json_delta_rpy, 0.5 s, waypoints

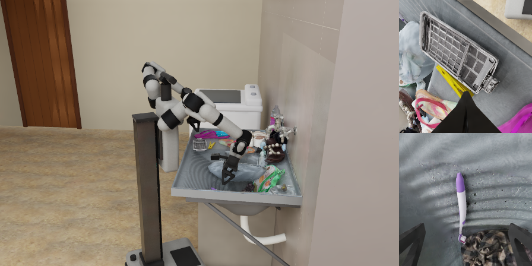R 185 -431 -21, -34 11 -93, 51 86 -8, 89. L 228 30 79, 2 -58 -82, -1 82 -58, 0. Base. Camera -534 -1819 792, 36 87 -34, 92 -39 0

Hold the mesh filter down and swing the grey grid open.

{"right": {"position": {"x": 0.1, "y": 27.6, "z": 57.6}, "rotation": {"roll": -0.5, "pitch": -1.1, "yaw": 0.6}, "grip": 1.00}, "left": {"position": {"x": 0.3, "y": 0.0, "z": -3.3}, "rotation": {"roll": -0.1, "pitch": 0.2, "yaw": 0.1}}}
